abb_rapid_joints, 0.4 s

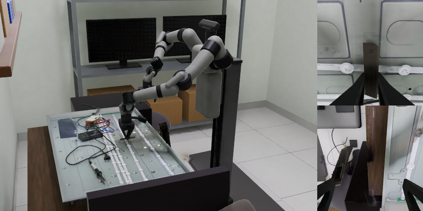R joints -53 73 -75 -141 -7 59 -57, 300 -190 162, -1 -1 -100, 100 -3 -1, 89. L joints -50 10 -46 -51 -69 -62 -58, 507 78 72, 1 1 -100, 0 100 1, 17. Camera 912 1701 859, -32 -88 -34, -94 34 0
T_ROB_R: MoveAbsJ [-53.2,73.4,-74.9,-140.8,-6.6,58.6,-56.9], vmax, fine, tool0;
T_ROB_R: g_MoveTo 89.2;
T_ROB_L: MoveAbsJ [-49.7,10.3,-46.1,-50.7,-69.1,-62.0,-57.9], vmax, fine, tool0;
T_ROB_L: g_MoveTo 17.0;

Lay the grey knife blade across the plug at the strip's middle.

T_ROB_L: MoveAbsJ [-49.7,9.8,-45.7,-50.1,-69.4,-62.3,-58.0], vmax, fine, tool0;
T_ROB_L: g_MoveTo 14.6;
